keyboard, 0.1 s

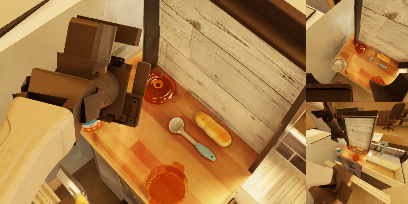R -70 608 316, 19 80 56, 96 -3 -28, 74. Camera 806, 0 88 48, 100 0 0

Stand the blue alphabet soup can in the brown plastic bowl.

> a13 f8 w5 k1 q2
